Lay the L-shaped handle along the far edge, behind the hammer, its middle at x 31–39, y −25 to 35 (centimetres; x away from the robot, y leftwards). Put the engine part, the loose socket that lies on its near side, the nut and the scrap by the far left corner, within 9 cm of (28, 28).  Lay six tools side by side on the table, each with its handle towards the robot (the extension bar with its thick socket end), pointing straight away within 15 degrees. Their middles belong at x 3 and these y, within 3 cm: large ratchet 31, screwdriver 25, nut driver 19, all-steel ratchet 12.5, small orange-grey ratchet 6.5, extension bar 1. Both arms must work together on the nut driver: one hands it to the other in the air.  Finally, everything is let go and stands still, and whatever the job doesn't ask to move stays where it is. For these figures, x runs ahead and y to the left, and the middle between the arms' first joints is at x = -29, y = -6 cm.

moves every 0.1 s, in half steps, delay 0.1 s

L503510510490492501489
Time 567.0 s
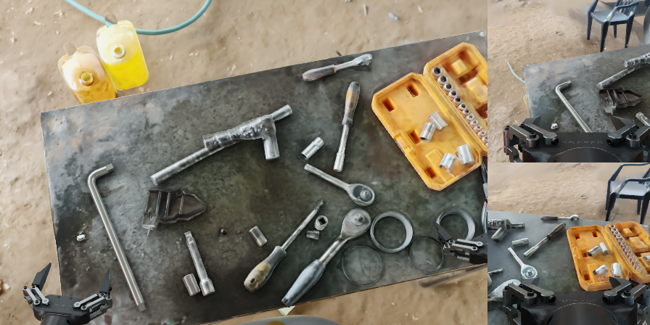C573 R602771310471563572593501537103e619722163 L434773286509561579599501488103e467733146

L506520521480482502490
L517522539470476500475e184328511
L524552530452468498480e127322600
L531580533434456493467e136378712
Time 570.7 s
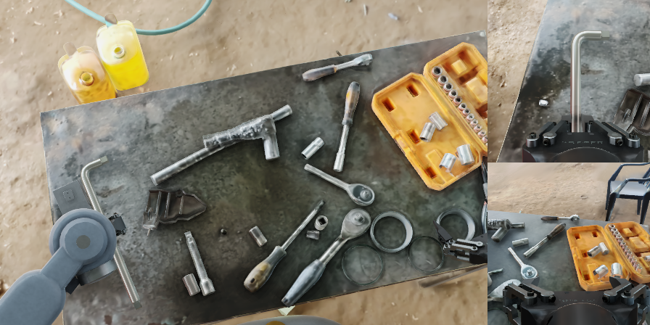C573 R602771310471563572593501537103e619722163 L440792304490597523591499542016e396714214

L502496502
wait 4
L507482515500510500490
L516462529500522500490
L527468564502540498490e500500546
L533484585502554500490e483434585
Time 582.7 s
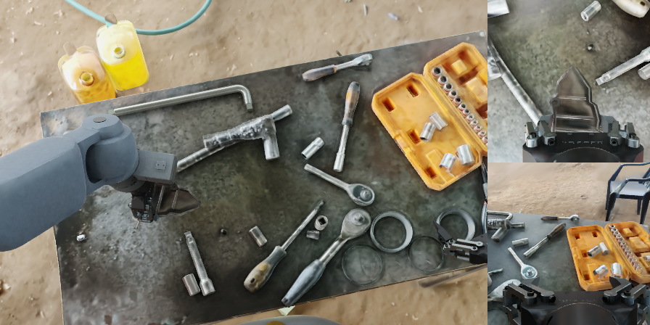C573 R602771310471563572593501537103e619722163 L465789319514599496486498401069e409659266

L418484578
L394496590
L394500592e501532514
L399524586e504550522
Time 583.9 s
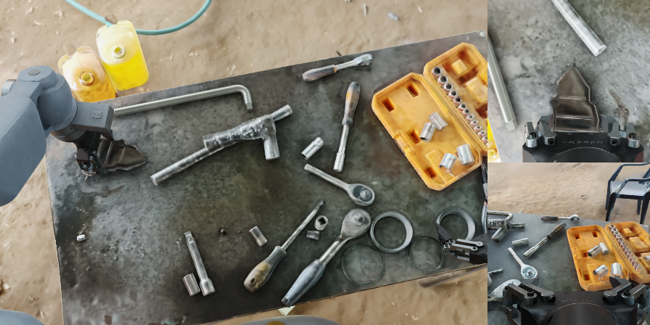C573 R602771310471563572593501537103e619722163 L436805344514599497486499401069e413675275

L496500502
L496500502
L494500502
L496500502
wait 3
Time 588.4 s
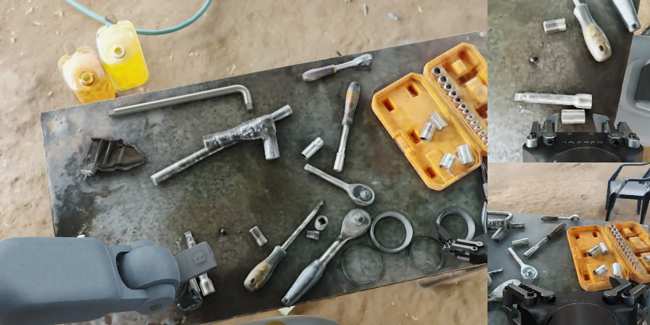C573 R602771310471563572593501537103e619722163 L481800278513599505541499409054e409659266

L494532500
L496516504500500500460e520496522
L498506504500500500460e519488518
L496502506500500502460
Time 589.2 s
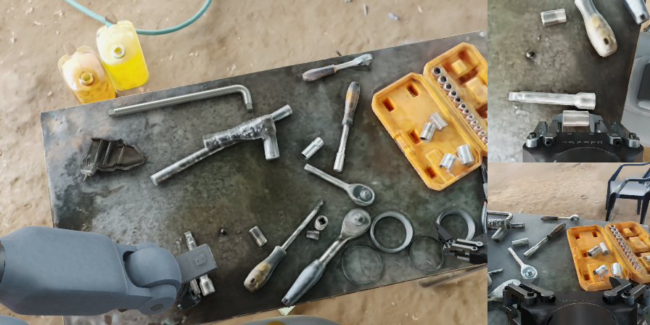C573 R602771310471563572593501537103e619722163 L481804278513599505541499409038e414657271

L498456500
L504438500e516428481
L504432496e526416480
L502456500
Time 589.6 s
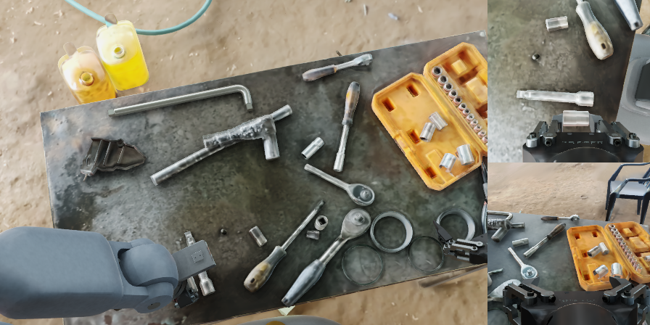C573 R602771310471563572593501537103e619722163 L480794278513599505541499409038e414650268

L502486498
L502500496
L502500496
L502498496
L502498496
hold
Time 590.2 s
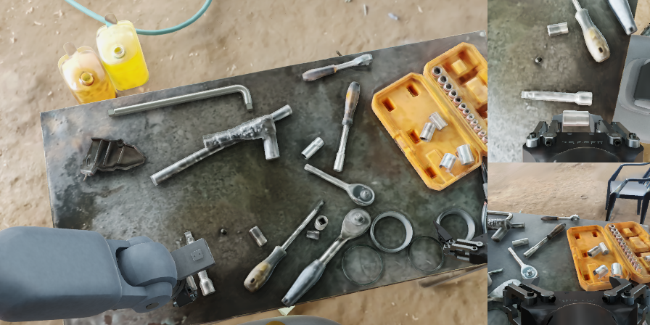C573 R602771310471563572593501537103e619722163 L481792278513599505540500409038e415645266

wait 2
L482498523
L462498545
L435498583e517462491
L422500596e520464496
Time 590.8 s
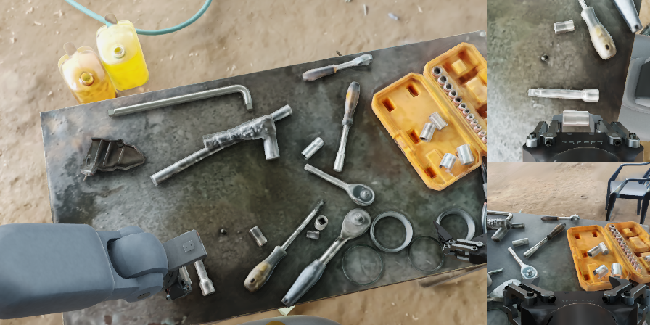C573 R602771310471563572593501537103e619722163 L475792284515599503540497408038e416643265

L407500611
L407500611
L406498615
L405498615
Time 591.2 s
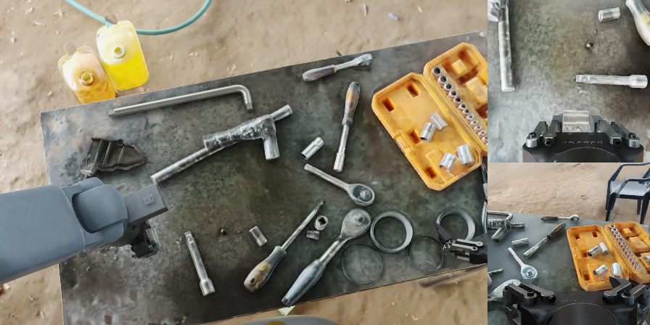C573 R602771310471563572593501537103e619722163 L459791304514599504540498408038e418640265

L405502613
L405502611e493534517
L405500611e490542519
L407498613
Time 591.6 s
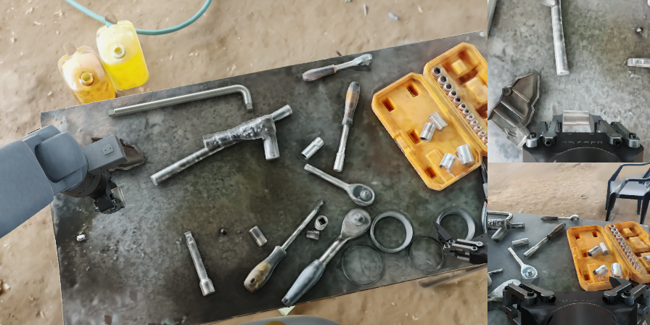C573 R602771310471563572593501537103e619722163 L441792324514599504540498408038e418644269

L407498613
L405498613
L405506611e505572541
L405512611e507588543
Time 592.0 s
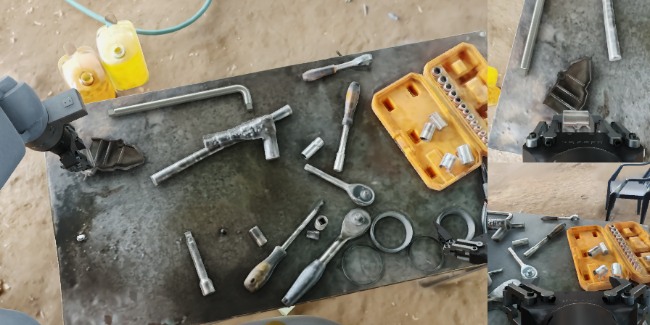C573 R602771310471563572593501537103e619722163 L425792344514599504539498408038e420655276

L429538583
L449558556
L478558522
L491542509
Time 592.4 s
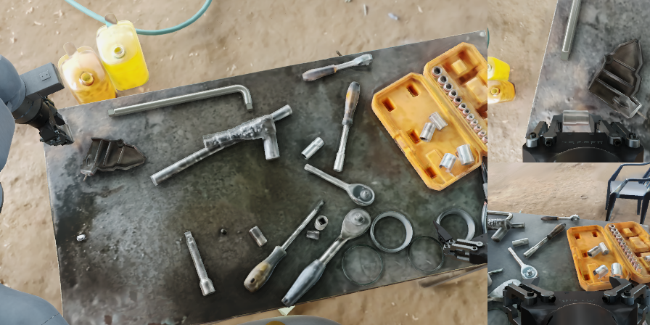C573 R602771310471563572593501537103e619722163 L415802355513599504540499408038e421669282

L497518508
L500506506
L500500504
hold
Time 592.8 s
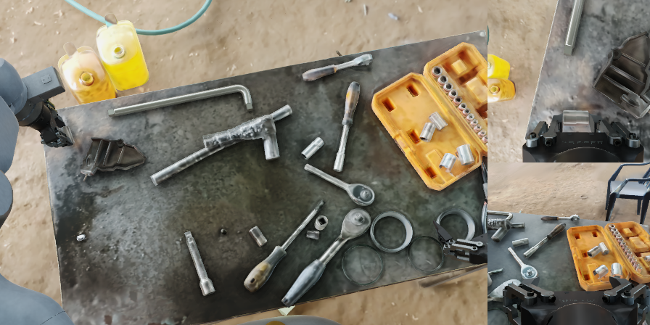C573 R602771310471563572593501537103e619722163 L414804356513599505540499409038e422672283

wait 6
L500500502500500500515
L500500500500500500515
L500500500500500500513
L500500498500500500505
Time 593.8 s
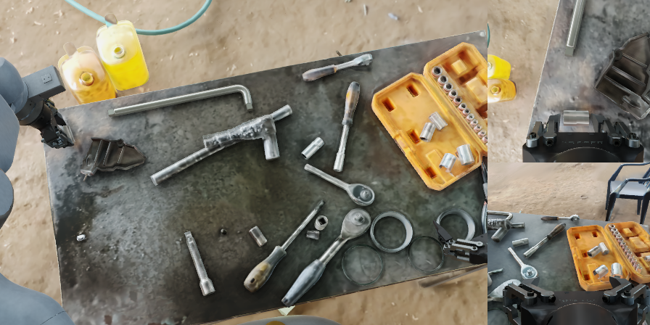C573 R602771310471563572593501537103e619722163 L414804356513599505540500409050e422672283

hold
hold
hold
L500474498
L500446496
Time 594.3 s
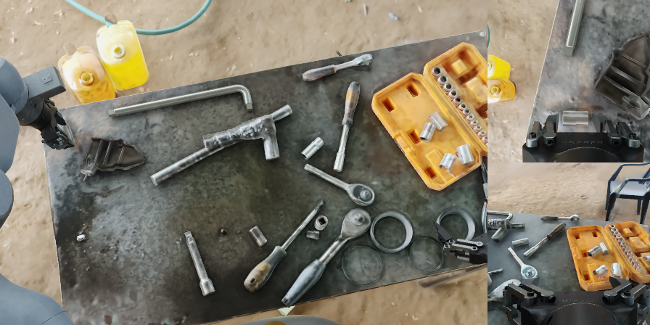C573 R602771310471563572593501537103e619722163 L415803356513599505541499409051e422671282

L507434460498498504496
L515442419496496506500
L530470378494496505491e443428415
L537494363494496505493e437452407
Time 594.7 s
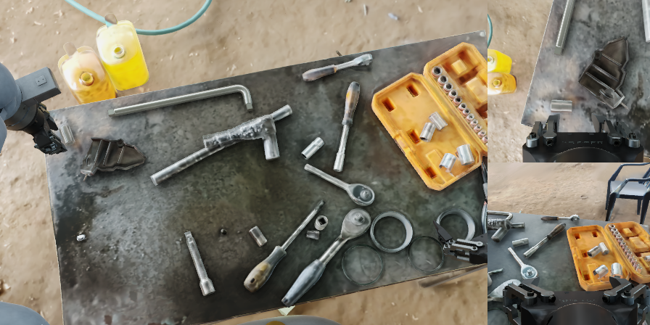C573 R602771310471563572593501537103e619722163 L414791343507600505544501410046e416656272

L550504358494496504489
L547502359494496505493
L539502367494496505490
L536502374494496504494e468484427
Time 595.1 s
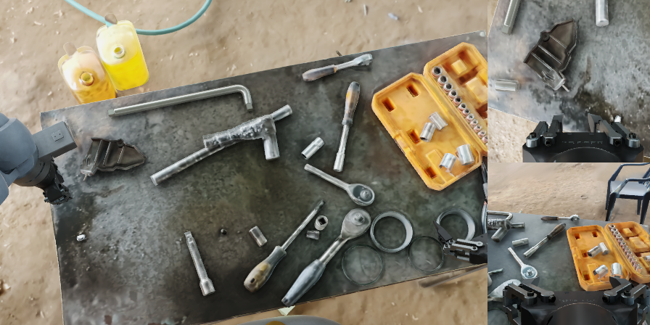C573 R602771310471563572593501537103e619722163 L421792316502600501549500413035e406649256

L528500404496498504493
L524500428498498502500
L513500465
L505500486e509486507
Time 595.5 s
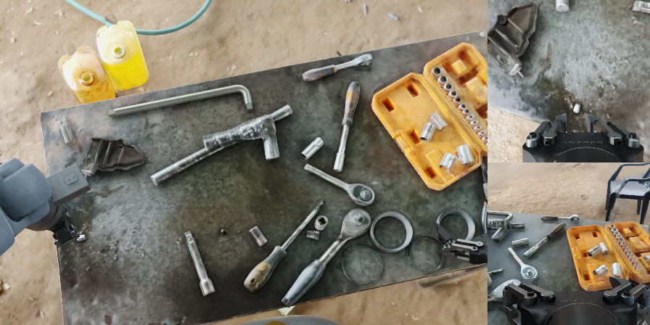C573 R602771310471563572593501537103e619722163 L425792301501600499551499414028e403647247

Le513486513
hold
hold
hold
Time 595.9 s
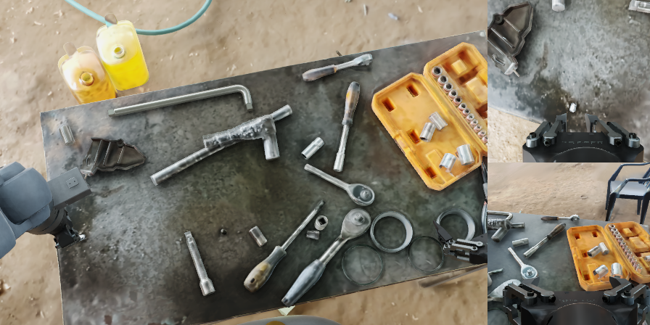C573 R602771310471563572593501537103e619722163 L425791302500600500551499414028e404646249

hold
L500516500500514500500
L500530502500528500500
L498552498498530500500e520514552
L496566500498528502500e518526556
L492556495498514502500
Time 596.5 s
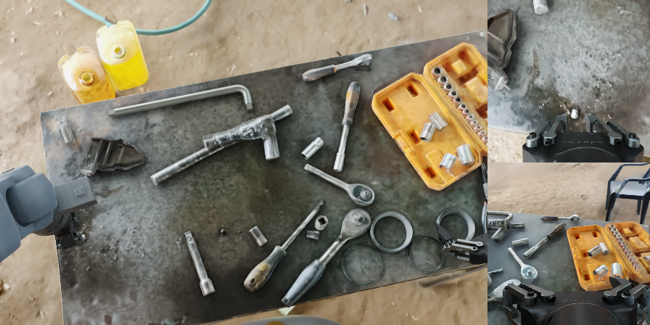C573 R602771310471563572593501537103e619722163 L425799302501600500534500406028e406648254

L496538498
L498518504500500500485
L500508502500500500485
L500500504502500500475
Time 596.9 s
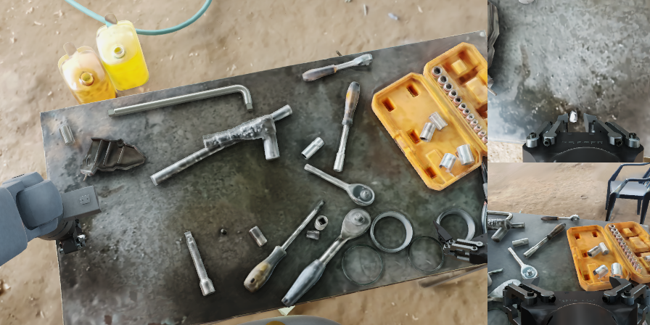C573 R602771310471563572593501537103e619722163 L425805302500600499530499405016e406652258

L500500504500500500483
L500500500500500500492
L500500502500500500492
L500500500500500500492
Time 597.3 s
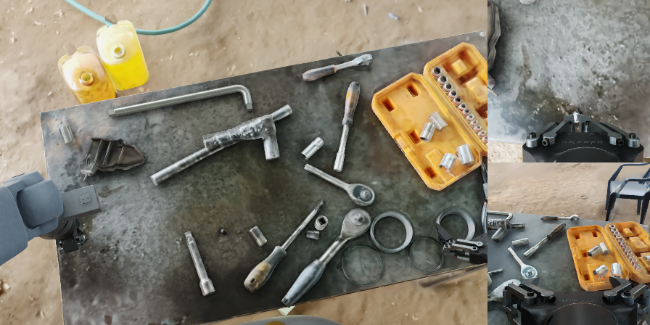C573 R602771310471563572593501537103e619722163 L424805302500600499530499405008e406651258

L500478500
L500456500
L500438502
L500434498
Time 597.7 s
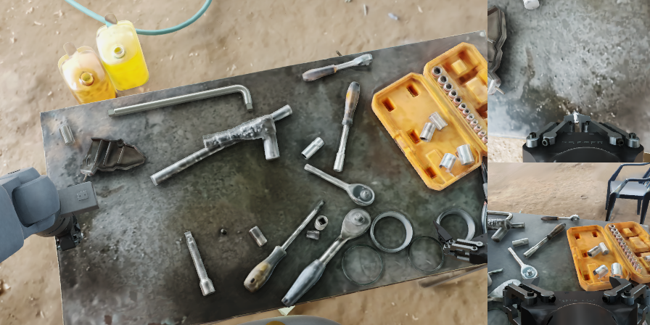C573 R602771310471563572593501537103e619722163 L424798302500600499530499405008e407648255

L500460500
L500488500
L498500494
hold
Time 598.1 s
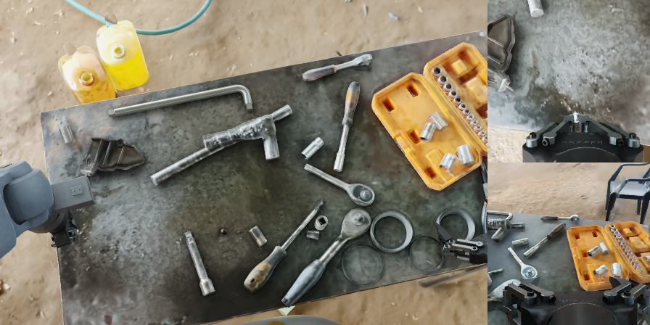C573 R602771310471563572593501537103e619722163 L425793302500600499530499405008e407644252

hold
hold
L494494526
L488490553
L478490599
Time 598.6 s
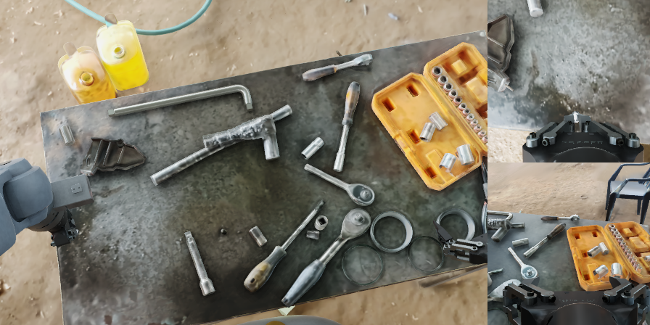C573 R602771310471563572593501537103e619722163 L424792306500600498530498405008e408645256

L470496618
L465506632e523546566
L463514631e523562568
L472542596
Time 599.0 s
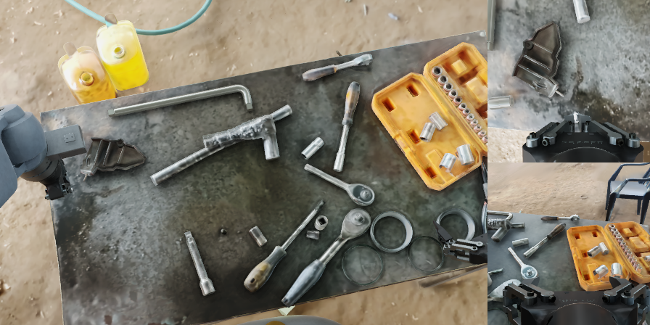C573 R602771310471563572593501537103e619722163 L419793329501600498529498404008e413651267

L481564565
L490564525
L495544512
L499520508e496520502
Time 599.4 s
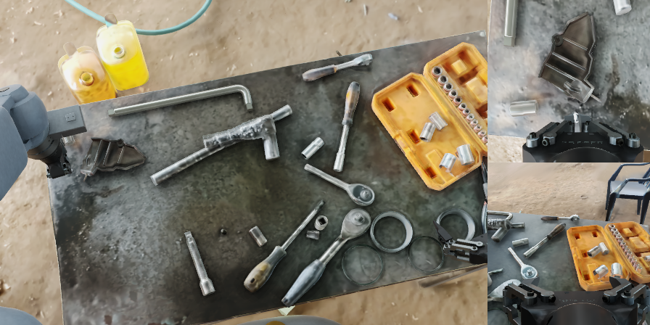C573 R602771310471563572593501537103e619722163 L416804336500600499530499405008e416661275

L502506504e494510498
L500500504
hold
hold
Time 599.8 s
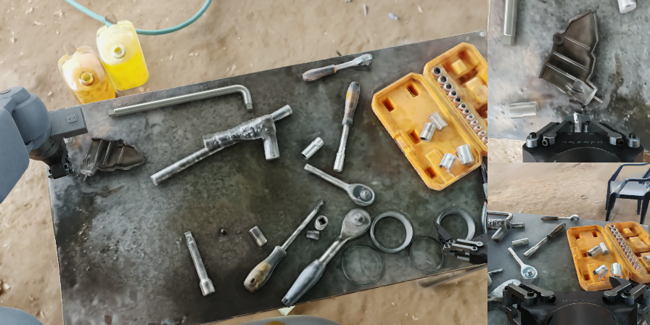C573 R602771310471563572593501537103e619722163 L417805337500600499530499405008e415663275

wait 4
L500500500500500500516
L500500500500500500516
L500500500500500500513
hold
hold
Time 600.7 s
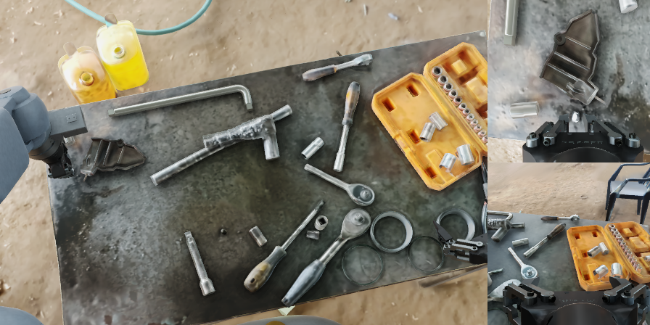C573 R602771310471563572593501537103e619722163 L417805337500600499530499405023e415662275

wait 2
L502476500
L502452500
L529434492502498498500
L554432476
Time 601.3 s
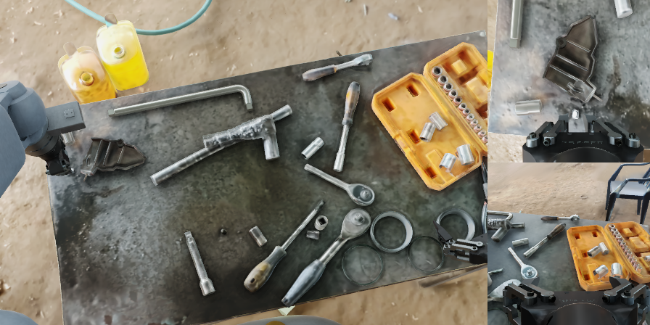C573 R602771310471563572593501537103e619722163 L418797337500600500531500405023e414658272

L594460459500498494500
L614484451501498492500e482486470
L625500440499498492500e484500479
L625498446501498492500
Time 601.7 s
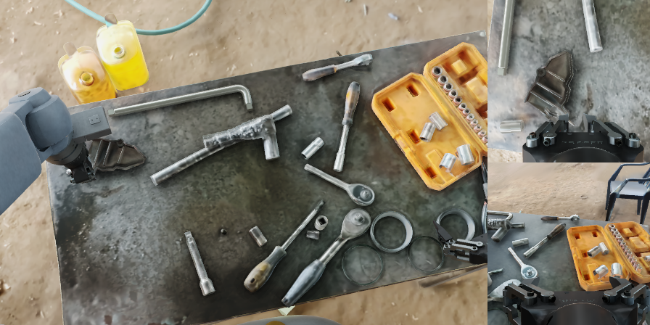C573 R602771310471563572593501537103e619722163 L437792329503600501534500406023e412653268

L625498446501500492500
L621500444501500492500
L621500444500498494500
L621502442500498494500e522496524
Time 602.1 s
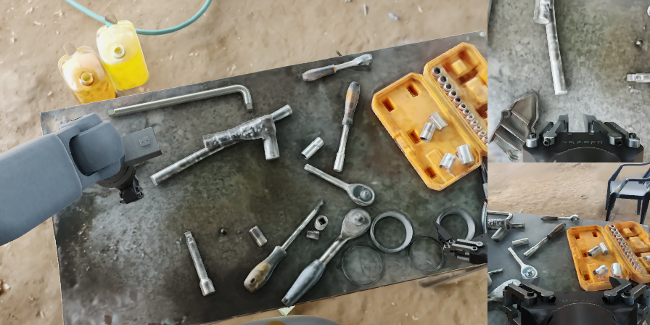C573 R602771310471563572593501537103e619722163 L460791320507600503537500407023e413654268

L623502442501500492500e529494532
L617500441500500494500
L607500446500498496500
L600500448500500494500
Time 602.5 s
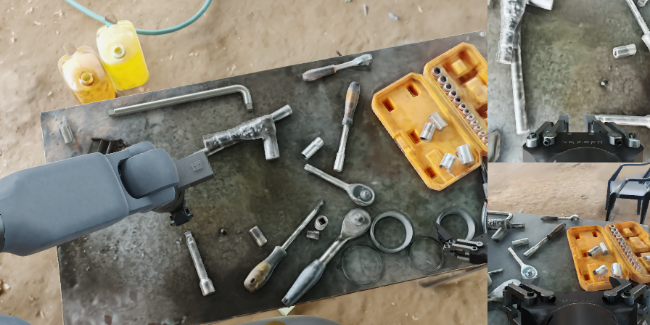C573 R602771310471563572593501537103e619722163 L484792310511599504539500408023e417654274

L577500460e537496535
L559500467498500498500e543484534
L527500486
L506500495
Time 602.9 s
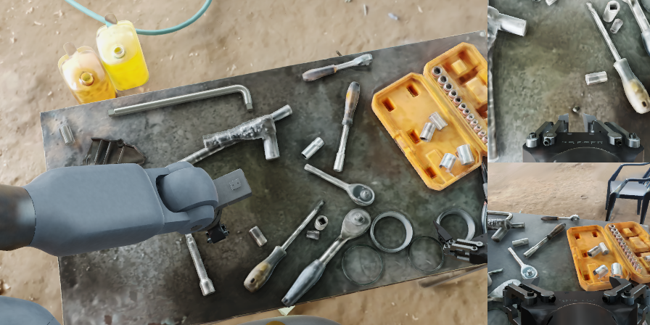C573 R602771310471563572593501537103e619722163 L496792304513599504539499408023e423655279

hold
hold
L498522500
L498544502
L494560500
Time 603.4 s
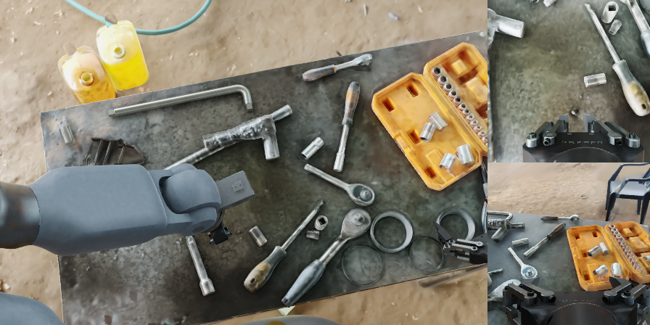C573 R602771310471563572593501537103e619722163 L496796304513599504539499408023e425656281

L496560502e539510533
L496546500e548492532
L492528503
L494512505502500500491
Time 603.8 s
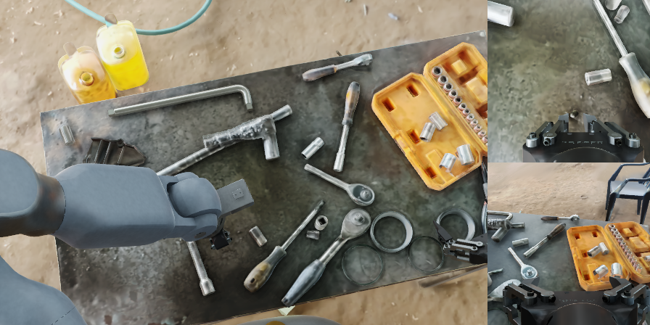C573 R602771310471563572593501537103e619722163 L496805304513599504539499408023e431658287

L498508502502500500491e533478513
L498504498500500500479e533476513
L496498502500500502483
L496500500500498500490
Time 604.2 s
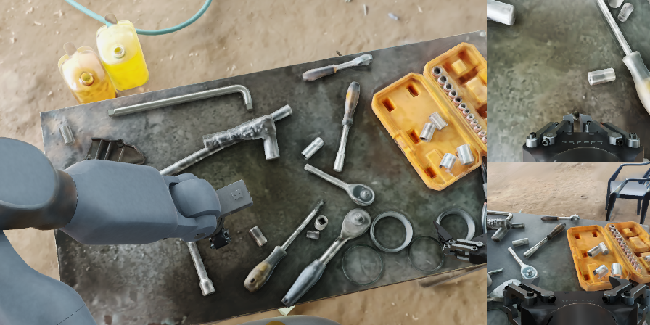C573 R602771310471563572593501537103e619722163 L496806304513599504539499408011e435656288

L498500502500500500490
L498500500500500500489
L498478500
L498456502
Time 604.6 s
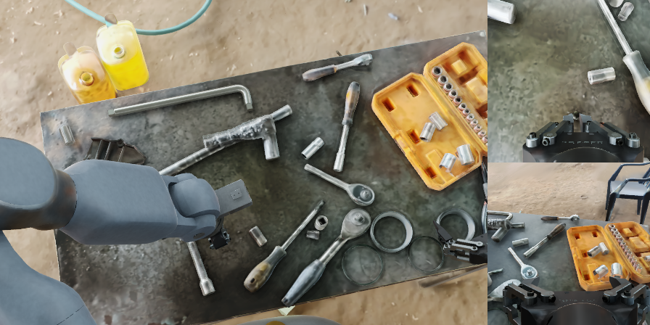C573 R602771310471563572593501537103e619722163 L495804304513599505539499408011e435654287

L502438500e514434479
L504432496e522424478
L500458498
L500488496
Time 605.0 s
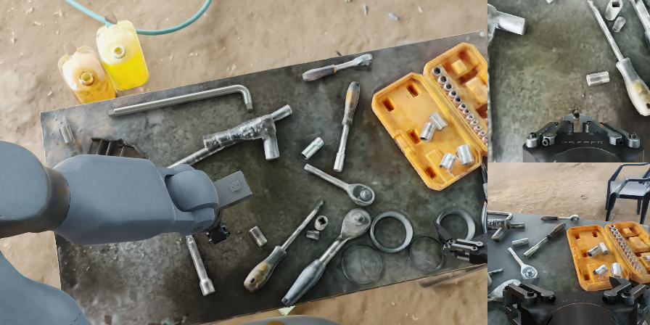C573 R602771310471563572593501537103e619722163 L495793305513599505539500408011e436645284

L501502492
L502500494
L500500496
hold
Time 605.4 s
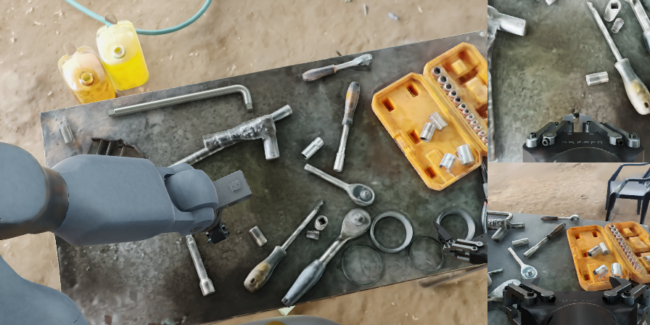C573 R602771310471563572593501537103e619722163 L495793305513599505539499408011e436643283

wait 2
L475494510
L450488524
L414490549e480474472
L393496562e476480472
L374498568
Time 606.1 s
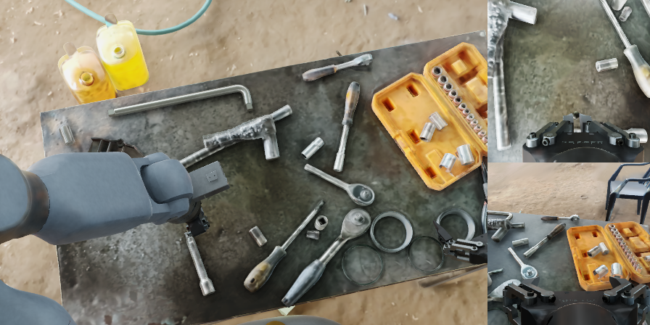C573 R602771310471563572593501537103e619722163 L481792310514599503538498408011e432640279

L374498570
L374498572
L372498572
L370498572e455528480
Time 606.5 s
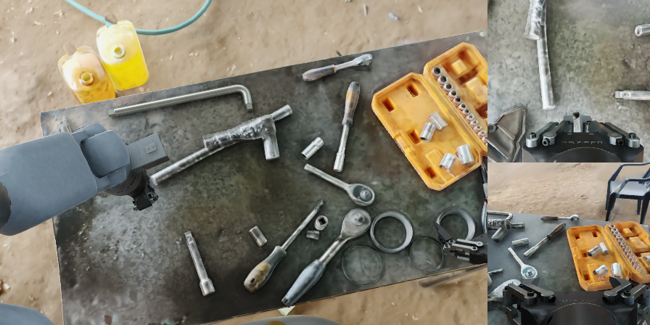C573 R602771310471563572593501537103e619722163 L457792323514599504538498408011e426641274

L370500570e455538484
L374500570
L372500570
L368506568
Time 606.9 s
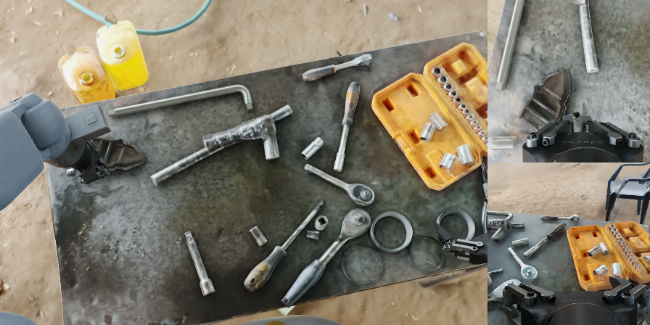C573 R602771310471563572593501537103e619722163 L433792335514599504538498408011e420649273

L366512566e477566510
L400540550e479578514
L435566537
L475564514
